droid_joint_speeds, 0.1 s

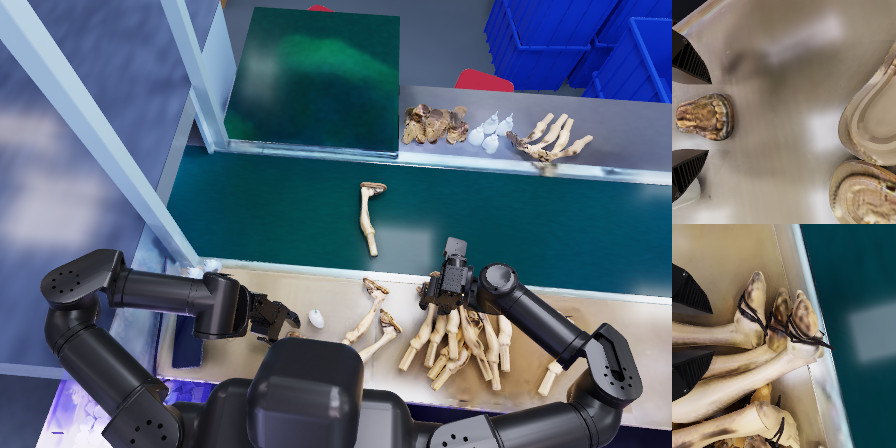R joints -90 -73 100 -116 -165 33 -74, 356 -286 49, 0 0 -100, -24 -97 0, 30. L joints -104 55 -114 -144 -123 -50 24, 249 84 30, -10 -39 -91, 97 -25 0, 55. Camera -5 -37 1158, 47 2 -88, 8 -100 2

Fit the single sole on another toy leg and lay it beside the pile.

[0.04, 0.01, 0.02, 0.00, 0.06, -0.02, 0.04, 0.68, 0.04, -0.01, -0.03, 0.01, -0.04, 0.02, -0.02, 0.40]
